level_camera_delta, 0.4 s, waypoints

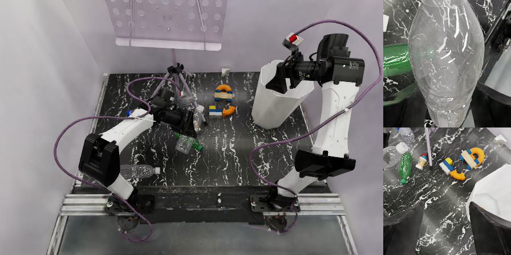R 274 550 521, -65 51 57, 67 2 74, 64. L -17 791 446, 77 64 7, 54 -59 -60, 53. Camera 950, -2 86 51, 100 2 0

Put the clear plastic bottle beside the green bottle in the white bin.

R406503428505453506501 L594437512549557458459
